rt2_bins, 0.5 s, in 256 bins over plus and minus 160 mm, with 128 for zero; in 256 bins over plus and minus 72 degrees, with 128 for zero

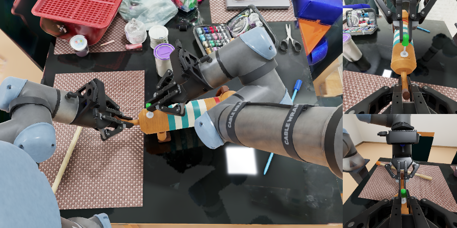R 404 63 158, -16 80 -58, 98 19 -1, 14. L 391 134 87, 14 -69 -71, -98 -19 0, 15. Camera 1 -7 854, 48 3 -88, 1 -100 -2

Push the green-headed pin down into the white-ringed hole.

0 128 128 114 128 128 128 255 128 128 128 128 128 128 255
